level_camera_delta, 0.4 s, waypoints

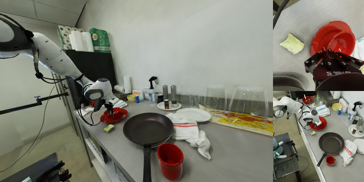R -259 346 695, -8 95 30, -24 -31 92, 9. Camera 394, -3 22 98, 99 13 0

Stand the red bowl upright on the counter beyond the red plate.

R511467502500500500491
